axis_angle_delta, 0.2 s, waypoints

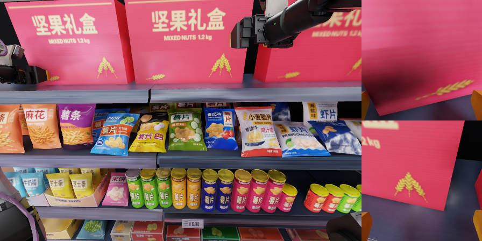R 372 -190 135, 94 24 -24, 24 -97 0, 93. L 471 581 41, 95 -26 -18, -26 -97 3, 93. Camera -132 -7 111, 91 5 -40, 4 -100 -2

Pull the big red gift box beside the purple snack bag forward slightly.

right position: 0.2 0.2 -0.2; rotation: 0.19 0.29 0.94 0.5
left position: 0.0 -0.1 0.1; rotation: 0.24 -0.36 -0.90 0.9
